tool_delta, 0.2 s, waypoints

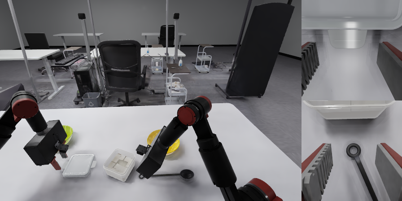R -27 466 332, -40 90 18, 40 0 92, 36. L -369 510 383, 8 100 0, 4 -1 -100, 47. Base. Camera 541, 0 50 86, 100 0 0

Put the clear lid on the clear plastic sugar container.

R500500500500500500501 L501500502500499501501 B500500500
